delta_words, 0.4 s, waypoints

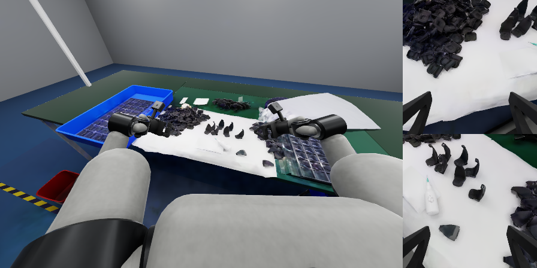R 306 397 437, -36 67 65, 88 1 48, 89. L -179 401 452, 33 67 66, 90 -1 -44, 89. Base. Camera 595, 0 70 71, 100 0 0

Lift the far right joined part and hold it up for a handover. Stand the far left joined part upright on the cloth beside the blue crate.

R tipaway 0 L right 0 B519495501
